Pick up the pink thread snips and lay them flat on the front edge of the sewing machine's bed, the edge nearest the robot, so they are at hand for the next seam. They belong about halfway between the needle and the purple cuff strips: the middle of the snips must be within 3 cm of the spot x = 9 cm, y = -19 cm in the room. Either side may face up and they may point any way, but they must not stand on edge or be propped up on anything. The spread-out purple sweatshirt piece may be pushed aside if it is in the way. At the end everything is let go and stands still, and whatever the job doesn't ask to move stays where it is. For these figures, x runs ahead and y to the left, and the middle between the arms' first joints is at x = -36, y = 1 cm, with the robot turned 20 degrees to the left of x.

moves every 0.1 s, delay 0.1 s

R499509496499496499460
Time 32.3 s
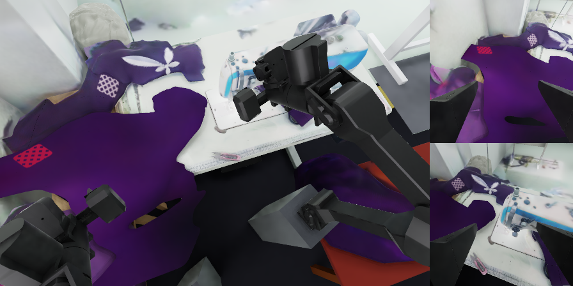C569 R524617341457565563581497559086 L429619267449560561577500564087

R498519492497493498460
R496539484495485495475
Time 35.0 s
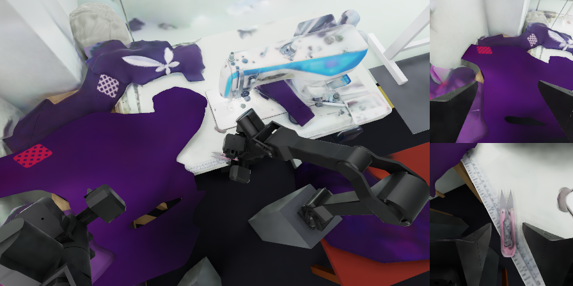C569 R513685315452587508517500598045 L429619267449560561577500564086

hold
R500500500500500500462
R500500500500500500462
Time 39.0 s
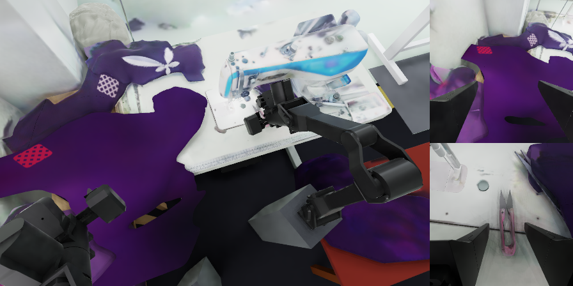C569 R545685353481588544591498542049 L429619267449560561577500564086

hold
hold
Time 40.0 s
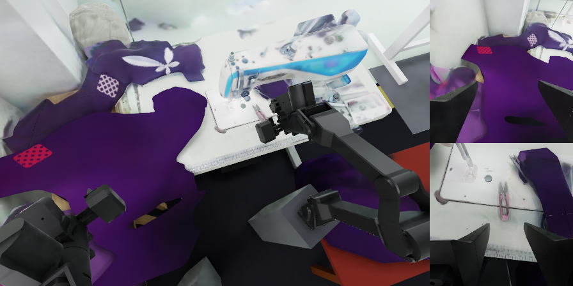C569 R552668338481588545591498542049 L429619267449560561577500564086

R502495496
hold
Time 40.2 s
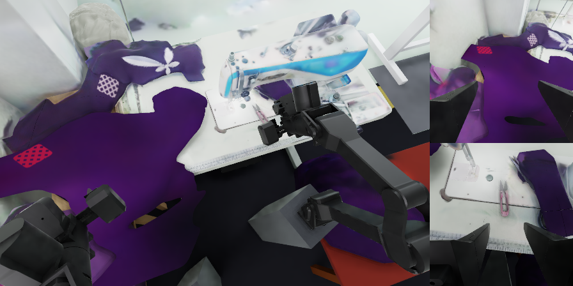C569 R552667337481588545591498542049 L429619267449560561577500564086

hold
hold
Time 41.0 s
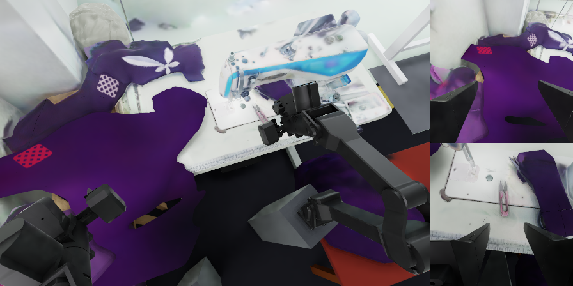C569 R552667337481588545591498542049 L429619267449560561577500564086

hold
hold
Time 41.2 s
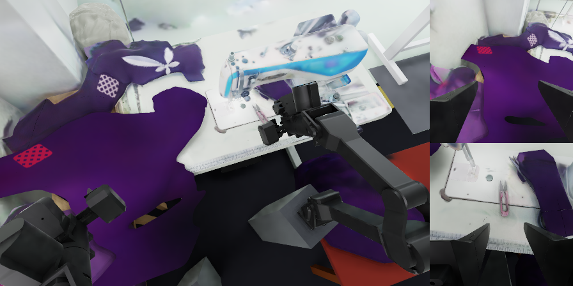C569 R552667337481588544591498542049 L429619267449560561577500564086

hold
hold
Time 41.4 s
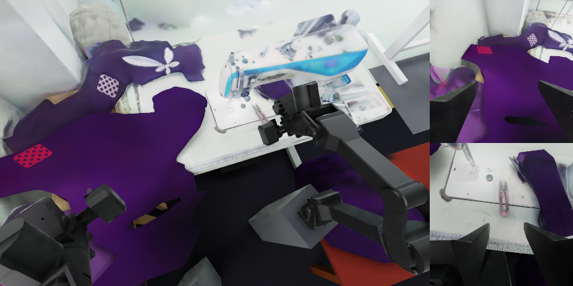C569 R552667337481588544591498542049 L429619267449560561577500564086

done
